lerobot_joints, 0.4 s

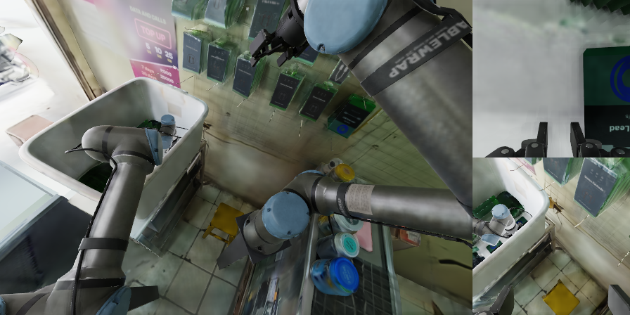R joints -72 -54 -110 -79 84 15, 370 -353 435, 48 3 -88, 2 -100 -2, 88. L joints -109 -179 -45 -47 89 298, 711 -85 -362, 0 0 -100, 68 -73 0, 25. Camera -59 -40 663, 49 -36 -80, -37 -91 19
{"right_j1.pos": -71.7, "right_j2.pos": -53.9, "right_j3.pos": -110.1, "right_j4.pos": -79.4, "right_j5.pos": 84.1, "right_j6.pos": 15.4, "right_grip.pos": 100, "left_j1.pos": -109.0, "left_j2.pos": -179.1, "left_j3.pos": -45.3, "left_j4.pos": -47.2, "left_j5.pos": 89.0, "left_j6.pos": 297.9, "left_grip.pos": 28}

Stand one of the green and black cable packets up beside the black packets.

{"right_j1.pos": -71.7, "right_j2.pos": -53.9, "right_j3.pos": -110.1, "right_j4.pos": -79.4, "right_j5.pos": 84.1, "right_j6.pos": 15.4, "right_grip.pos": 100, "left_j1.pos": -109.4, "left_j2.pos": -180.4, "left_j3.pos": -42.0, "left_j4.pos": -49.1, "left_j5.pos": 89.0, "left_j6.pos": 297.6, "left_grip.pos": 28}
